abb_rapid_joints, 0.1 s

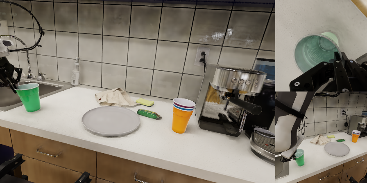R joints 41 25 3 -118 -34 137 25, 461 363 106, 25 -26 -93, -64 68 -37, 6. Camera -22 -263 336, 94 16 -29, 20 -97 10
MoveAbsJ [41.3,24.7,3.2,-118.0,-34.3,137.2,25.3], vmax, fine, tool0;
g_MoveTo 6.4;

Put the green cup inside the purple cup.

MoveAbsJ [42.1,20.0,3.2,-118.5,-35.1,131.8,24.9], vmax, fine, tool0;
g_MoveTo 6.3;
